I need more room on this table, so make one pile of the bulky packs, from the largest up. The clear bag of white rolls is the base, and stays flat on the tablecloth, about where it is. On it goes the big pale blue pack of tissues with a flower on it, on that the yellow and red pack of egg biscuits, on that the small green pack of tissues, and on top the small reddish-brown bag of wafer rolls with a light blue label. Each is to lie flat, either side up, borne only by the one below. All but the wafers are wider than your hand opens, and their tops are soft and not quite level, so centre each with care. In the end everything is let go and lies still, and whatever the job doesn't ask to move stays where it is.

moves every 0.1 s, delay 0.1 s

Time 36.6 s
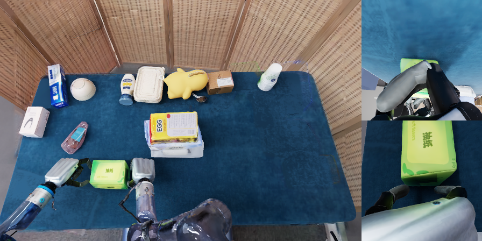C567 R454698271438577485502521598042e515603238 L412699272569572494501507600043e386619177

R491503499 L509505499
R490501499 L510502499
R490500499 L512501498
R492497498e492494495 L510498498
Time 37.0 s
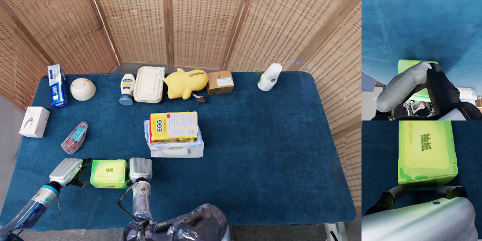C567 R451699272439578486503520598042e513605236 L414701273568573495500507600043e387621177

R493495497e493491497 L511495498
R493486497 L511486498500502498500
R494478498 L511478498500502497500
R496462501 L513463500500502497500
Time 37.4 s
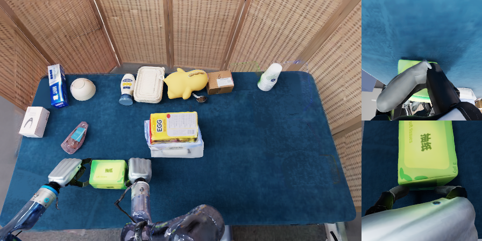C567 R451697272440579485503521598042e512601235 L413698272567574495499508600043e386618176

R498451503 L516452501500502498500
R504444509 L522446505
R510444511 L527446508
R517447515500499503500 L534449512501502498500
